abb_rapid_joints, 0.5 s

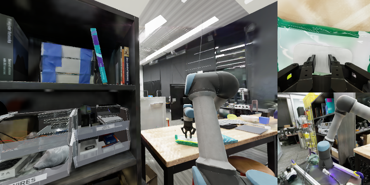R joints -226 -62 95 -124 -90 -7, 537 -358 51, 1 -1 -100, -63 -78 0, 26. Camera -71 473 459, 89 -45 2, -45 -89 -1
MoveAbsJ [-225.7,-62.4,95.2,-123.9,-89.9,-6.8], vmax, fine, tool0;
g_MoveTo 26.3;

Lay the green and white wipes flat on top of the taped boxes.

MoveAbsJ [-228.3,-66.5,101.8,-125.3,-89.9,1.9], vmax, fine, tool0;
g_MoveTo 26.2;
